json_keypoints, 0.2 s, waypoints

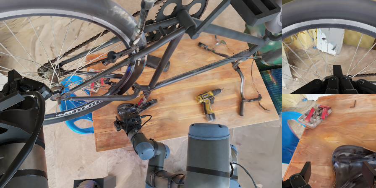R 406 125 134, 72 36 -60, 28 -93 -22, 80. L 315 276 844, 88 35 -31, 40 -91 8, 0. Camera 143 40 1168, 35 -2 -94, -6 -100 0
{"right": {"points": [319.7, 81.9, 205.9, 391.6, 171.9, 145.4, 419.8, 78.2, 123.0]}, "left": {"points": [209.0, 233.2, 881.6, 318.9, 266.5, 845.3, 310.9, 284.8, 843.6]}}

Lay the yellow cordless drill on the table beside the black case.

{"right": {"points": [302.9, 24.1, 218.6, 380.5, 102.2, 149.6, 398.9, 5.5, 133.0]}, "left": {"points": [209.1, 233.2, 881.7, 318.9, 266.5, 845.2, 310.9, 284.9, 843.5]}}
